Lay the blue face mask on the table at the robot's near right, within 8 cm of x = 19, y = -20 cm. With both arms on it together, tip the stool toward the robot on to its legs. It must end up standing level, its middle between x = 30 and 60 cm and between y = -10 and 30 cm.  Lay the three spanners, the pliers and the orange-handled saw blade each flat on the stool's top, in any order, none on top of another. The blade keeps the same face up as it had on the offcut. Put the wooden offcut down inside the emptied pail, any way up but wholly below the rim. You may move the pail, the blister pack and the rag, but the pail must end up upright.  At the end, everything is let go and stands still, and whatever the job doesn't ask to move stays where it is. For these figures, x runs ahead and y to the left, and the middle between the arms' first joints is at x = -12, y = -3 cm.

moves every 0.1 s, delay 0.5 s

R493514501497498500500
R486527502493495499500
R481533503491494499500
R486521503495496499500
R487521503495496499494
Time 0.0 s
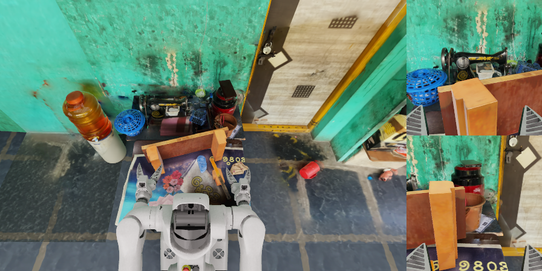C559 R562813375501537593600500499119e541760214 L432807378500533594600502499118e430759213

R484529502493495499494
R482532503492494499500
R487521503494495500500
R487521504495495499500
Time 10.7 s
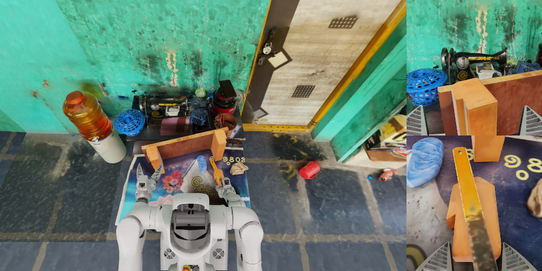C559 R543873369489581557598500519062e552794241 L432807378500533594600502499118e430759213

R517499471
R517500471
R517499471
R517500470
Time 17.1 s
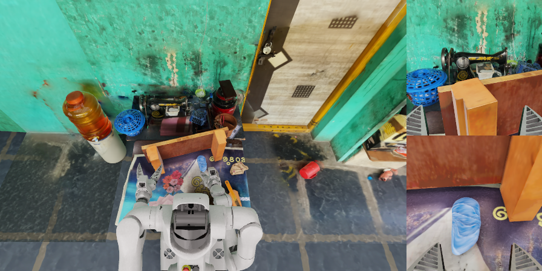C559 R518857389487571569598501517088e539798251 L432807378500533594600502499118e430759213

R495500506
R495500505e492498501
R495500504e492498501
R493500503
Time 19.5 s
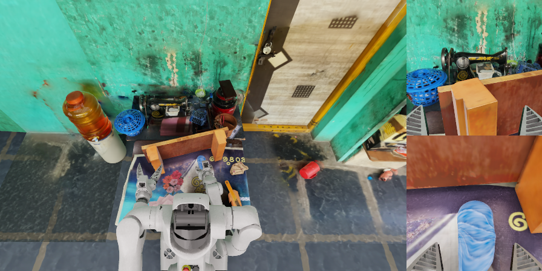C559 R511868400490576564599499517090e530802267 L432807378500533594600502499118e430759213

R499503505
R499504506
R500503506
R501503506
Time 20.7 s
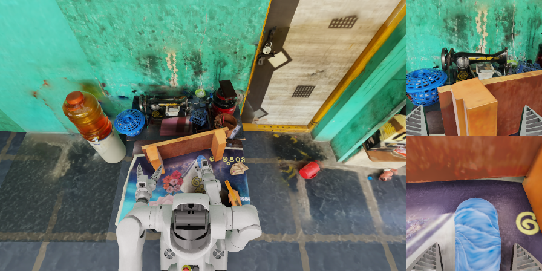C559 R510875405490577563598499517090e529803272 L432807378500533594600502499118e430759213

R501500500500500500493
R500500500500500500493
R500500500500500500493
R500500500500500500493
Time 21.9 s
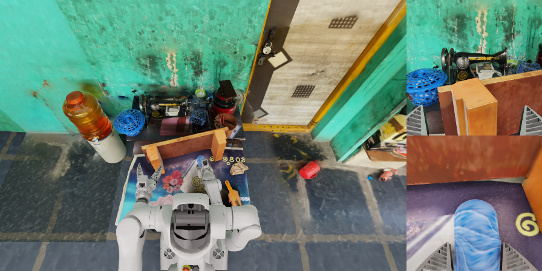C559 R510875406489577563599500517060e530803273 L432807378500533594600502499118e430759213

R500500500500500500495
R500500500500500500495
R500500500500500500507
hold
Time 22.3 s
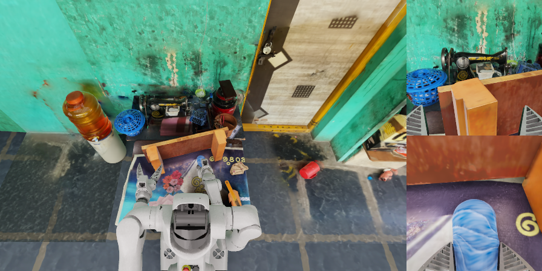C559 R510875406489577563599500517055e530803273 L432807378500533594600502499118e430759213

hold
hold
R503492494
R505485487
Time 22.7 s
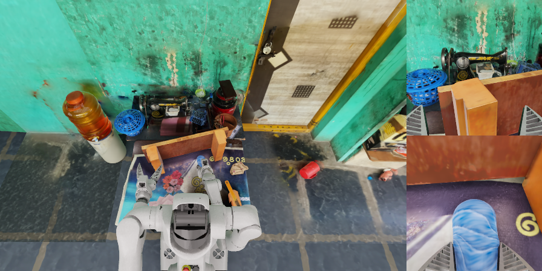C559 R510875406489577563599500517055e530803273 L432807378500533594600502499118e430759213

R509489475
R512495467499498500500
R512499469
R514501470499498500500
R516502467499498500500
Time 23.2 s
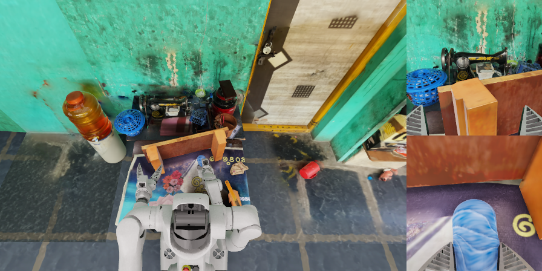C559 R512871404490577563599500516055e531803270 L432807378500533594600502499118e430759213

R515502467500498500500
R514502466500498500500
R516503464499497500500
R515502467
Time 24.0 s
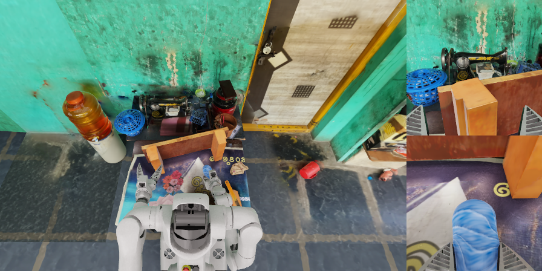C559 R523869381486577562598500521055e543797248 L432807378500533594600502499118e430759213

R505504483
R506504484
R506505483
R504505486
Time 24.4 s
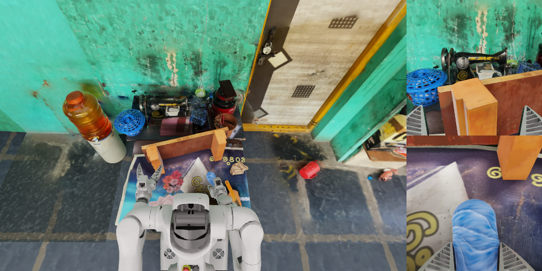C559 R529869370485577562597500524055e549791238 L432807378500533594600502499118e430759213

R503504489
R502506491
R501507493
R500506494
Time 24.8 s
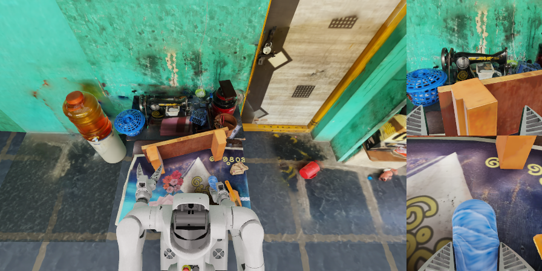C559 R532870363484577562597500525055e552786231 L432807378500533594600502499118e430759213

R500506495
R501506495
R501506495
R501505495
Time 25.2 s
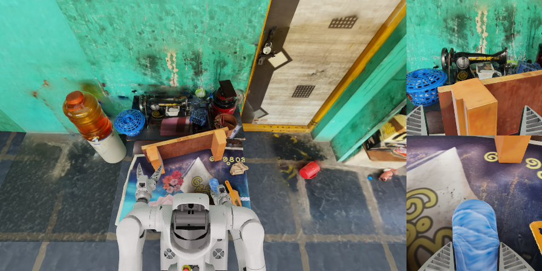C559 R533872360484577562597500525055e553783228 L432807378500533594600502499118e430759213

R500503497
R500501498
R499501498
R499501498
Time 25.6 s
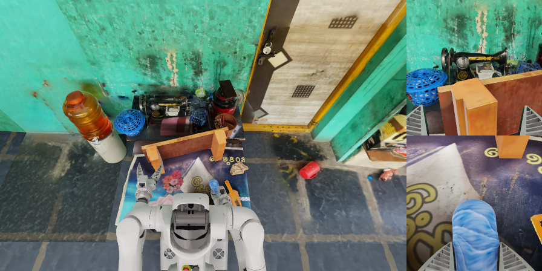C559 R534873359484577562597500525055e553782227 L432807378500533594600502499118e430759213

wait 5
R500500500500499500530
R500500500500499500530
R501500501500500499516
hold
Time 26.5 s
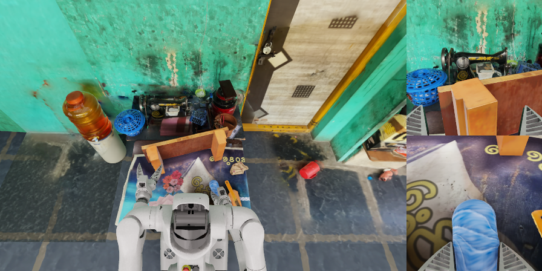C559 R534874358484577562597500525055e553781227 L432807378500533594600502499118e430759213

hold
hold
hold
R501485499503499501500
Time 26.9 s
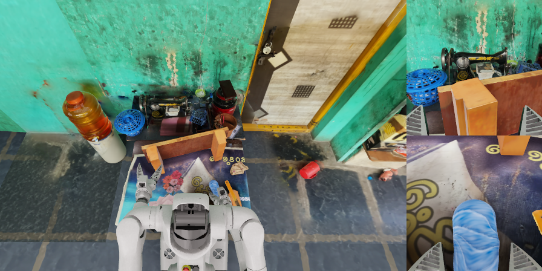C559 R534874358484577561597500526083e554781226 L432807378500533594600502499118e430759213

R503470499506499502500
R504464497507499502500
R506465501508500502507
R509467507509500503507
R510469510508500503500
R512470513508500503529
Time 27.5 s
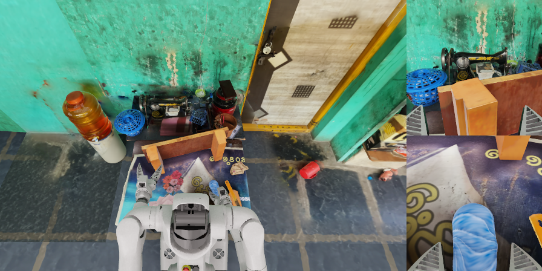C559 R534869358483574565597500526083e555778224 L432807378500533594600502499118e430759213

R513470517509500503529
R512474516508501502515
R511475517507501502500
R512473519507500502500
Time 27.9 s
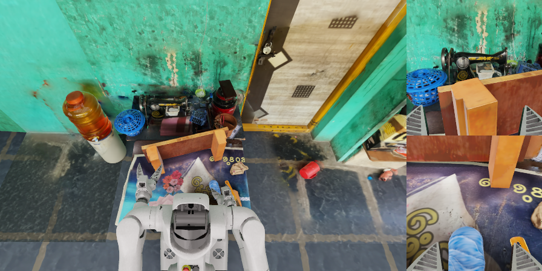C559 R538855361481566573597499526089e556771219 L432807378500533594600502499118e430759213

R512470522508500502500
R509471526507500502500
R506472528505500501500
R505473529504500501500
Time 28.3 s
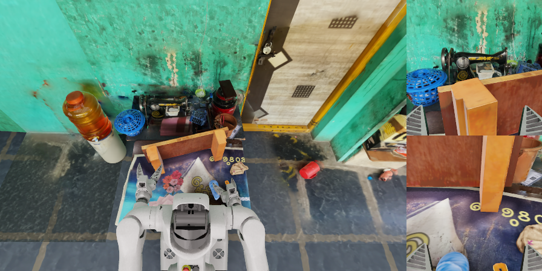C559 R542846367479558579597500526117e557770218 L432807378500533594600502499118e430759213

R502474531 Le494499500
R499477532500500500500 Le494499500
R498477534
R497477536499499499500 L499501506499498500500
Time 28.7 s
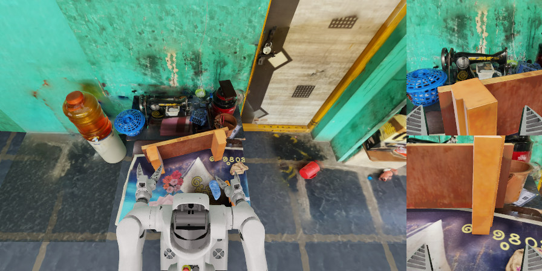C559 R547835376478550584597500525117e557774221 L432807378500533594600502499118e429759213

R495479536498499498500 L498502513498496499500
R494478537498499498500 L498501517498495499500
R490478537498499499500 L498500518498495500500
R491478538498499499500 L499500518498496500500
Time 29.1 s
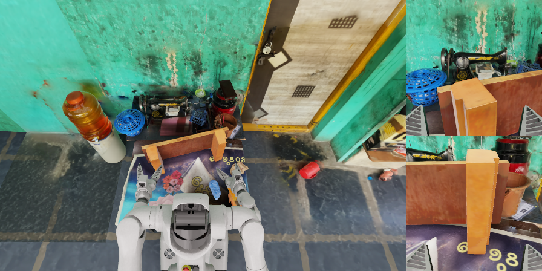C559 R547826388478550584597501525117e559789236 L432807378500533594600502499118e429760214

R491478538497499499500e553506579 L499499518499496499500
R494481537495500498500e571492588 L498499518499495499500
R499481540493500496500e575481596 L497500518498495500500
R502478543493501496500e564477602 L498500517498496500500
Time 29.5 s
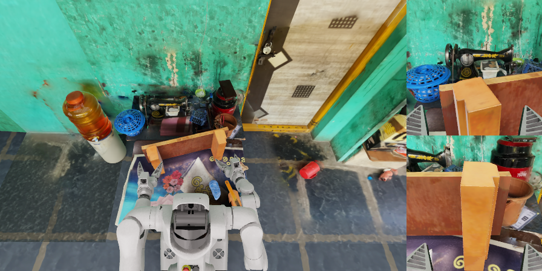C559 R545822400478554581597500526117e562802256 L431808382495536593600501504118e429768218

R507478538494501495500e557474587 L499498511
R508476537494501496500e549470580 L498498509500497500500
R511478535495502496500e541469567 L498500508499497500500
R511481531497502496500e533471550 L499501508
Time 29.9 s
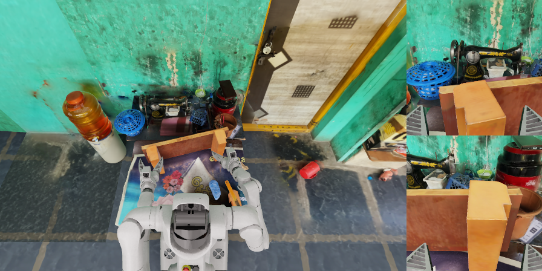C559 R538817411475556579596502529117e572806282 L431810389489540591599500512118e431781227

R510484524500502497500 L498500507499498500500
R502490514 L498501505
R499493510499501500500e518483512 L499500505
R499495508e523480509 L499501503500499500500
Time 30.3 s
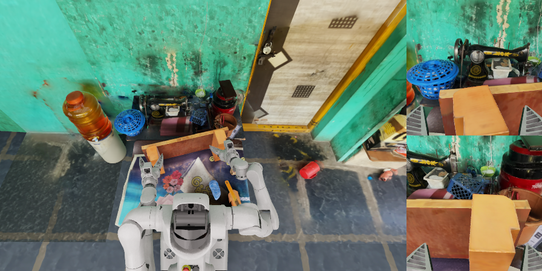C559 R536813420476563574595502530117e585800302 L430810393486541590599500515118e433789235

R506494509 L499501502
R501496506 L499501502499499500500
R497497505499499501500e515484506 L499501503
R498497505e520480507 L499500503500499501500
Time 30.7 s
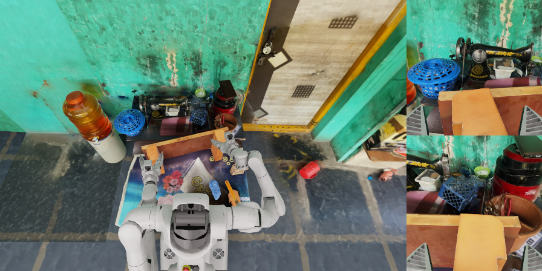C559 R537809427478564573596500529117e591794313 L430810396485542590599500517118e435793239

R504495506 L499500502
R501498503
Re505494502
Re505494502
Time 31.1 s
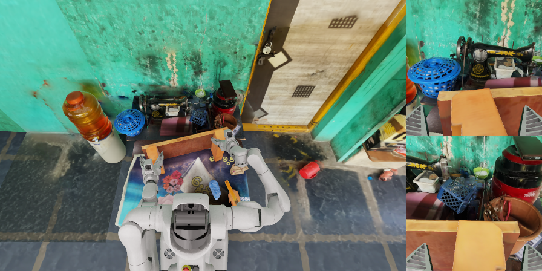C559 R536808429478565573596500529117e597788316 L430810397484543589598499518118e435794242

hold
hold
hold
hold
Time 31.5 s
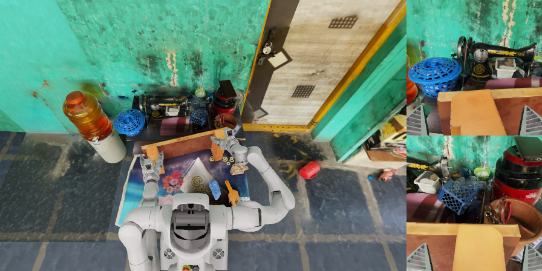C559 R537807430478565573596500529117e601784317 L430810397483542589598499519118e436795243

hold
hold
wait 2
R498505506 L498503507
R497510512 L497507514
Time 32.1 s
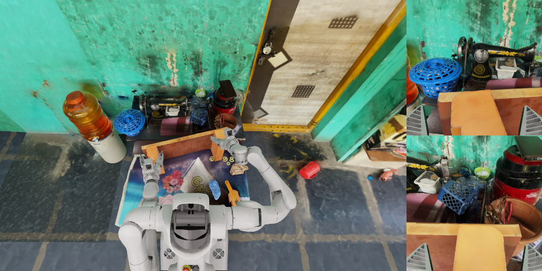C559 R537807431478565573596500528117e602783317 L430810397483542589598500519118e435796244

R500507510e505492505 L499505511
R500506508e507490504 L500505510
R504505512 L499506511
R503506512 L499507511
R501504507 L500504506
R500503506 L501503505
R500504506e502495504 L500504505
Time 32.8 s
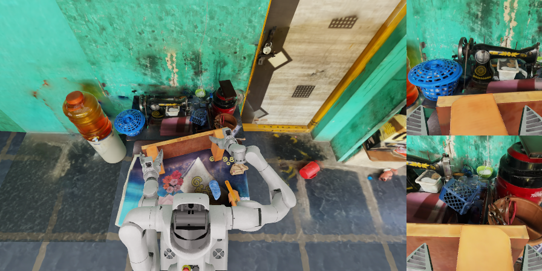C559 R535811433477565572596501529117e602783318 L428812401482542589598500519118e435798247

R501504506e503494504 L500504505
R504502507 L501504505
R503503506 L501504505
R502503506 L500504504
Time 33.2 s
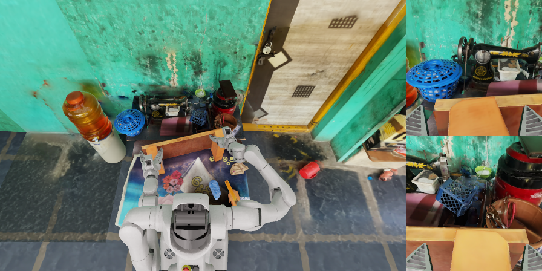C559 R535813437478565573596500529117e602782319 L428813405482542589598500519118e435800251

R501503506 L500504504
R501502504 L501503502e495502505
R501501502 L502501501e495501503
R501500501500501499460 L500501500
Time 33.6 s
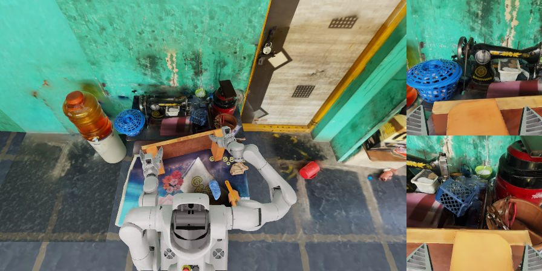C559 R535814438478565573596500529117e603781319 L427814407482542589598500519118e435801253

R502500501500501499460
R501500501500500500460e503496501
R498501499499499500460e503496501
R498501499499500500460
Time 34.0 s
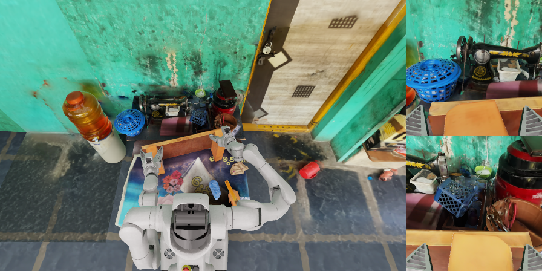C559 R535815439478565573596500529117e602782320 L427815408483542589598500519118e435801254

R499501498500500500460
R499501499
R499501498
R499501498
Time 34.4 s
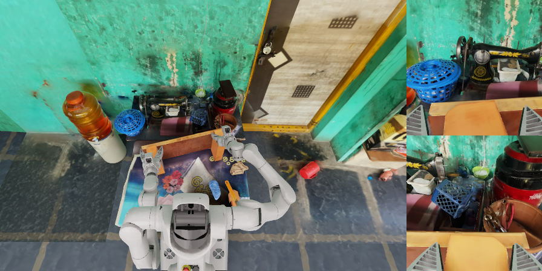C559 R536815440479565573596500528090e602781320 L427815408483542589598500519118e434802254

R499501498
R499501499
R499501499
R499501499
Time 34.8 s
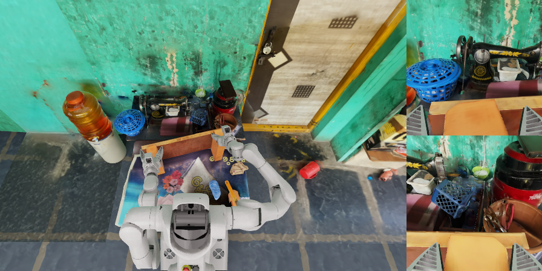C559 R536815440479565573596499528089e603781320 L427815408483542589598500519118e434801254

R499501499
R498503494501500501490 L498505496
R497506490503500501490 L497510492
R498506486504499502490 L501507490
R499506484504499502490 L502505488
R501507480504500502490 L503504487
R502508478504500502490 L502502486
R504509475505500502490 L503500485
R505510474505500501490 L503498485
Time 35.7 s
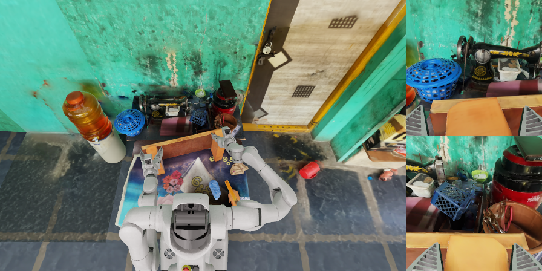C559 R536814439479560577596499527089e605782315 L427816407483541590598499519118e434800250

R506511472504500501490 L504498484500501500460
R506512471503500501490 L504497483500501500460
R506513470502500500490 L502497481500500501460
R506513471501500500490e501495461 L501499480500500501460
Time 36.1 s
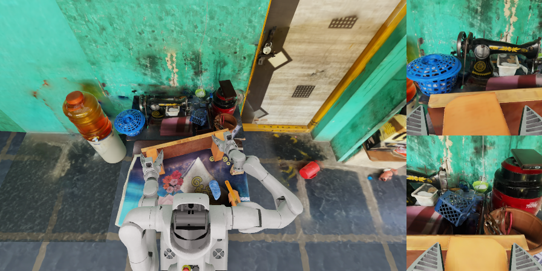C559 R537812433477551583596500527087e610780302 L429818401483543589598500519118e434796244

R506514471500500500490e498498463 L502500480500500501460
R506514473499501501490 L502501481501500501460
R505513477 L501501484501500501460
R504513481498501500490 L500501487
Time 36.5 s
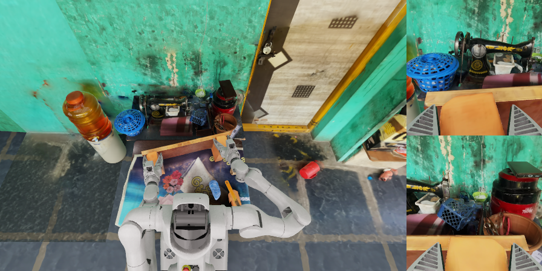C559 R539810425476543587596500527086e614777286 L431816395485542589599499517088e433790236

R503513484 L500501490
R502512486 L499501491
R502512488 L499500493501499501490
R502511489 L499500494
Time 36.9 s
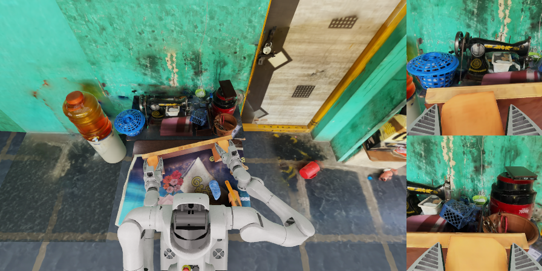C559 R541810417476539589596500527085e614775275 L433816388485541590599499516085e432782228

R502511489 L499500494
R502510490 L499500494
R501510490499500500490 L499500495
R501510492 L499500497
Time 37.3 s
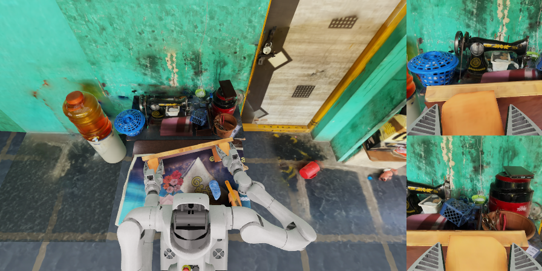C559 R542810414476539589597500526085e614773270 L434816385485540590599499516084e431778224

R500510494 L498499498
R500509496 L498499499
R500509496 L498499500
R500509496 L498499500
